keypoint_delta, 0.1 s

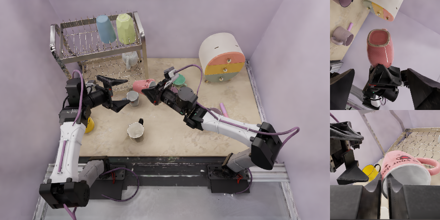R -78 627 447, -79 -7 60, 53 42 74, 7. L -163 629 439, 66 36 66, -2 -87 49, 88. Camera 954, 1 87 49, 100 -1 0

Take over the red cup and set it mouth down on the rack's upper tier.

R500500500504503505496497495 L531507523482482513497494518
